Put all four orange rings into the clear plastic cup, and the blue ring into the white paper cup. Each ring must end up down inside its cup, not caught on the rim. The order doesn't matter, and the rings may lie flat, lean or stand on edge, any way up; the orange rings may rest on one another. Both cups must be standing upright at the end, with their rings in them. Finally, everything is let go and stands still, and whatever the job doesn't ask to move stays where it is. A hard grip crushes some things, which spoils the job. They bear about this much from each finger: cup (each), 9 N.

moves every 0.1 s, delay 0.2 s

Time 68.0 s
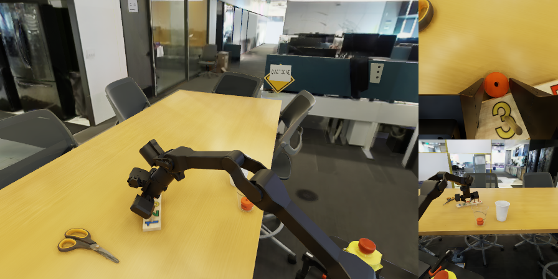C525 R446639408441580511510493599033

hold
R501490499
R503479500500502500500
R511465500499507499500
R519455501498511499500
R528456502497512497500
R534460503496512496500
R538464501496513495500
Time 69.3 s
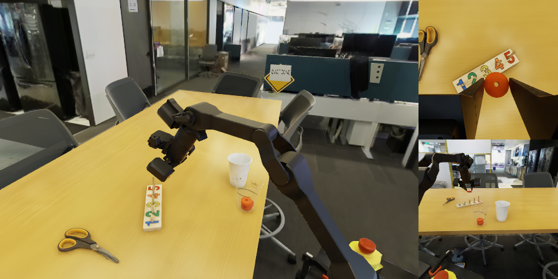C525 R469607409454587520538499592033

hold
hold
hold
hold
hold
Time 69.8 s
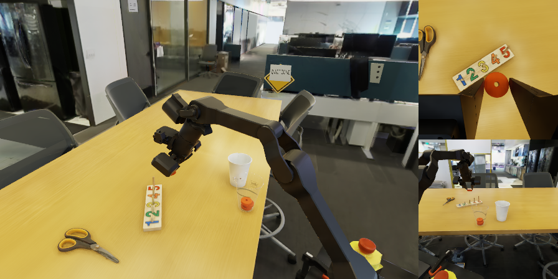C525 R472605410456587521541499591033

R514501505499503497500
R551505515495511490500
R596507521490519483500
R626506516485524479500
R629502501483525479500
R609498487484521482500
R569498485489514488500
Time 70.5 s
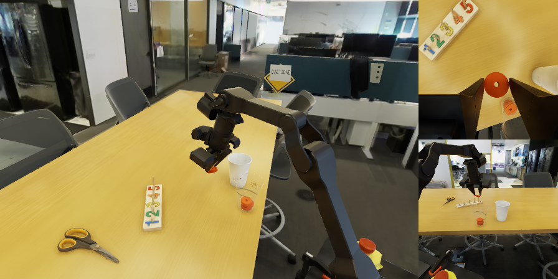C525 R512606416483597514564500577033

R528499492495506495500
R505500498
hold
hold
hold
